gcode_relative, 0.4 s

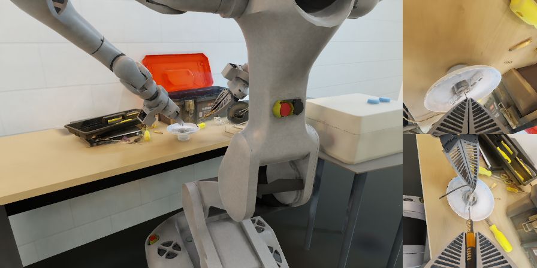R 480 -63 124, 38 51 -77, 91 -8 40, 14. L 512 78 83, 52 -57 -63, 85 38 36, 0. Camera -496 372 406, 88 -34 -34, -36 -93 0

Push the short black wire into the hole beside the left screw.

T1 G91 G1 X0.0 Y0.0 Z0.0 A0.0 B0.0 C0.0 S0.0
T2 G91 G1 X0.6 Y-0.7 Z-1.8
